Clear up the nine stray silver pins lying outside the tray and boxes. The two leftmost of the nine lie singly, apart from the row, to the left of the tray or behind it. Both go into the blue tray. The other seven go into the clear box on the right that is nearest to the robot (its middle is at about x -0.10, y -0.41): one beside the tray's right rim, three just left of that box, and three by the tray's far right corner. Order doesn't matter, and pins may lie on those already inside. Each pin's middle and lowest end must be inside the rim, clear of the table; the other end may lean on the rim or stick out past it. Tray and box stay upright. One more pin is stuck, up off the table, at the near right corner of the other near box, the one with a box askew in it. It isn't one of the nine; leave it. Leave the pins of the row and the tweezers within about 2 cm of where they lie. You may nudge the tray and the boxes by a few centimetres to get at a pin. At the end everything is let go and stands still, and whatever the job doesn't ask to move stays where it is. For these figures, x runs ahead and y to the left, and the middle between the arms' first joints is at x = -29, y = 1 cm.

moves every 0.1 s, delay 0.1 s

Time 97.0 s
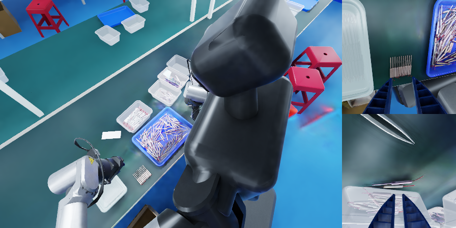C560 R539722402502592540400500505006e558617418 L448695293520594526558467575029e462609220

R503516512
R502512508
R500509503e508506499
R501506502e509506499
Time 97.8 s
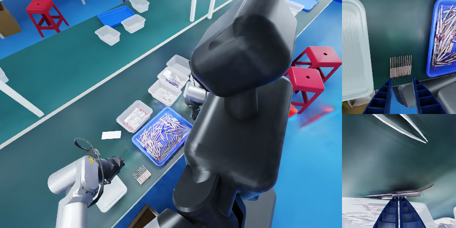C560 R540728406503591541400500505001e560620417 L448695293520594526558467575029e462609220

R499500494
R499500490
R499500483
R499500478
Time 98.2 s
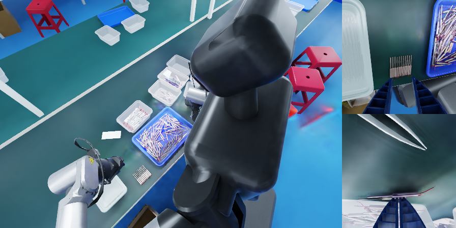C560 R541728403503591541400500506001e559622416 L448695293520594526558467575029e462609220

R499500480
R499500485
R499492492
R499485496
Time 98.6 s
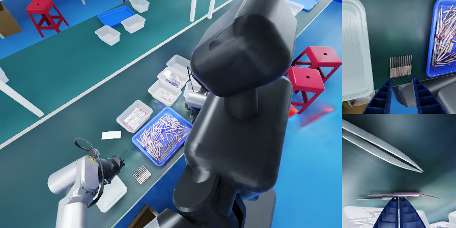C560 R541728397503591541400501505001e558625415 L448695293520594526558467575029e462609220

R498488499499505503500
R498494499498510505500
R500495498497513505500
R501494497497516506500
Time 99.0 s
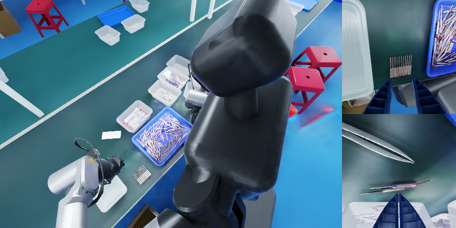C560 R541724397503592539402495518001e559623416 L448695293520594526558467575029e462609220

R501494497497517507500
R502496497497516507500e502490504
R501497498497516507500e499489504
R500497499497515506500
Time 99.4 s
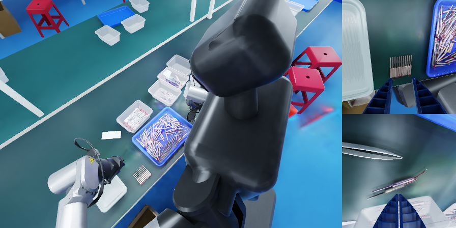C560 R541723396502594534411486543001e562620418 L448695293520594526558467575029e462609220

R501497499497516506500
R500497498497516507500
R501497498497516507500
R501497498498516506500e504492503
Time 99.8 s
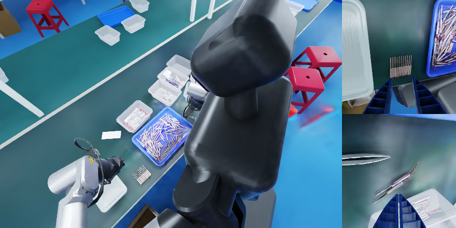C560 R542722395501595530425480563001e565617419 L448695293520594526558467575029e462609220

R500497498498516506500e502492503
R500497498497515507500
R501497498497516507500
R501497498497517507500
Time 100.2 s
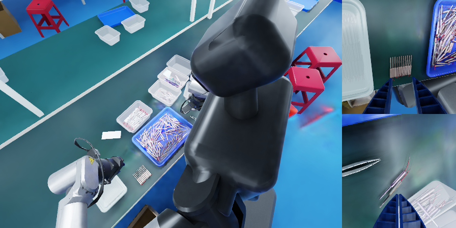C560 R542721395499596528445476580001e568615420 L448695293520594526558467575029e462609220

R500497497497516507500
R501497498497516506500
R501497497497516506500
R501497498497516507500
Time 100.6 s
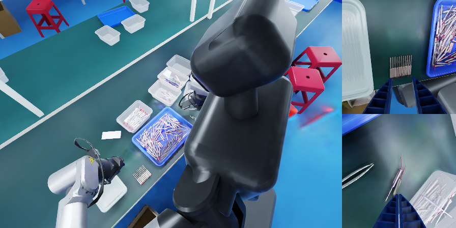C560 R543720394496597525470475592001e572613420 L448695293520594526558467575029e462609220

R501498498498509504500
hold
R499499499
hold
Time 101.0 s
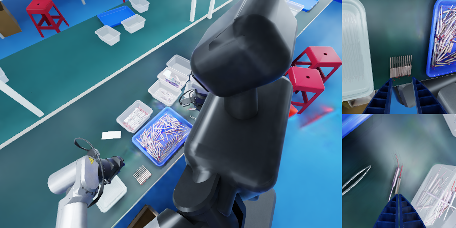C560 R543720394495597523478476595001e575612420 L448695293520594526558467575029e462609220

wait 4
R499503500498505502518
R498506500497511504518
R498508503497513504509
R498509503496513504500
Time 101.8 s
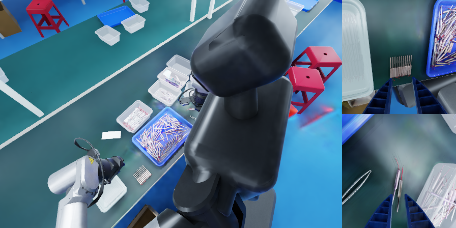C560 R542721393493598520491480598018e577612420 L448695293520594526558467575029e462609220

R498509504496513504500e518505496
R499508503497513504500e521508495
R501509502498509502500
R501509502
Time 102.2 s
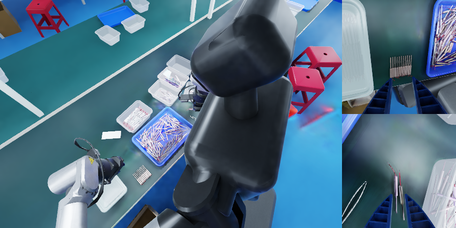C560 R541725394491598517508484598018e582614419 L448695293520594526558467575029e462609220

R499508501
R499507501e510512494
R499506501e513513493
R501506501
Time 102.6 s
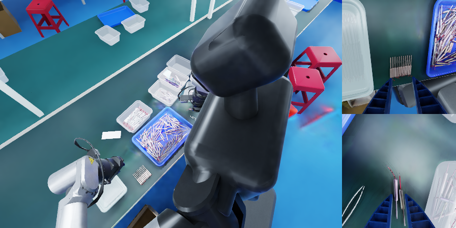C560 R541727394491598516508485598018e584616418 L448695293520594526558467575029e462609220

R501506501
R500504501
R499502500e504504498
Re504503498
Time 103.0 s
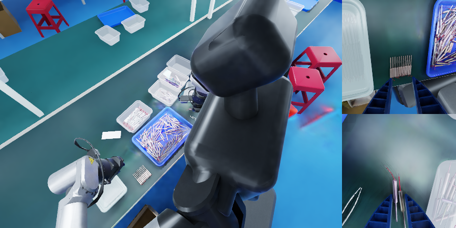C560 R541728394491598516508484598018e585618417 L448695293520594526558467575029e462609220

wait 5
R500501501
R500501501
R501501501
Re505504497
Re505504497
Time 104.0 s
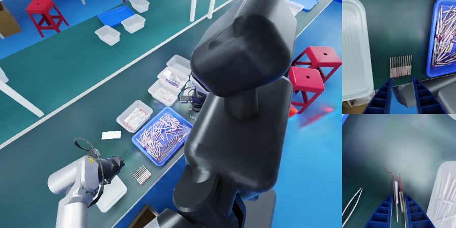C560 R541729394491598516508485598018e586619417 L448695293520594526558467575029e462609220

hold
hold
hold
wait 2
R500501501500500500481
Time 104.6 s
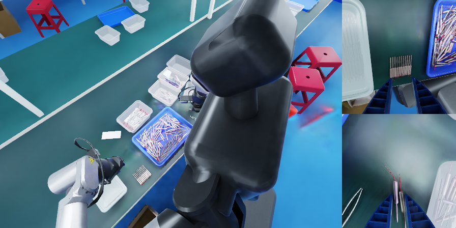C560 R541729394491598516509485598018e587620416 L448695293520594526558467575029e462609220

R500501501500500500481
R500501500500500500492
R500501500500500500492
R500501500500500500492
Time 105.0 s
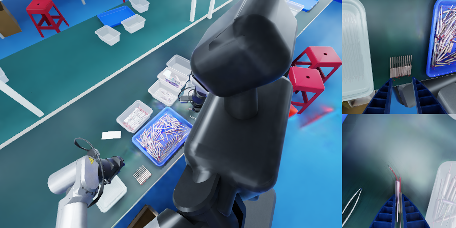C560 R541729395491598516509485598009e588618417 L448695293520594526558467575029e462609220

R503486500
R506472501
R507459501
R509453501e513462505
R508450503e512456503
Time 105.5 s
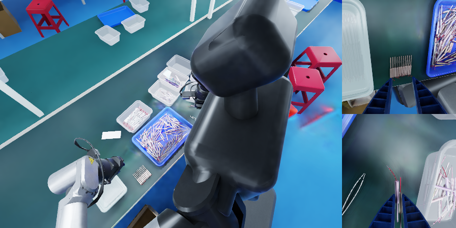C560 R544714395491598516509485598010e590606418 L448695293520594526558467575029e462609220

R508450504
R497468516495499501491
R488484530490499503491
R490492532493501502491
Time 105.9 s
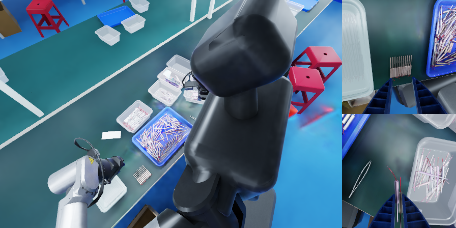C560 R545701398490599504507497600010e592588419 L448695293520594526558467575029e462609220

R495506532498501501491
R500521524497500501491
R503523522
R507523517
